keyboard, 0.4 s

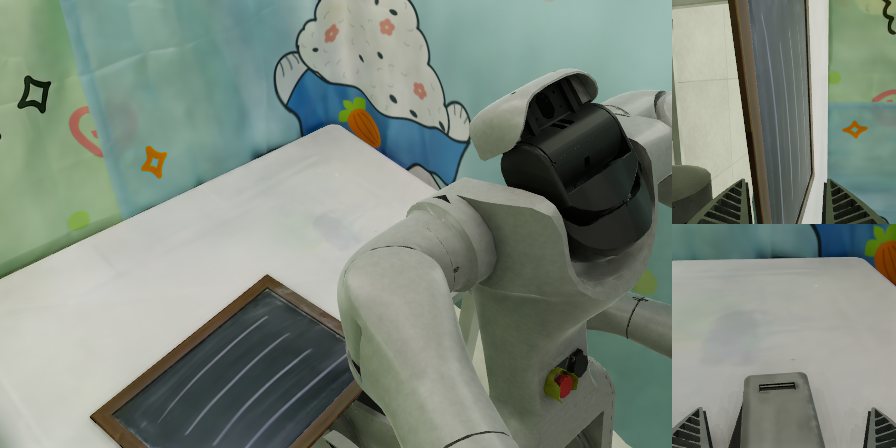R 133 940 956, -52 47 71, 81 0 59, 103. L 3 910 514, -56 28 78, -16 -96 23, 49. Camera 961, 0 67 74, 100 0 0

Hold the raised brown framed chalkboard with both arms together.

R> r2 z17
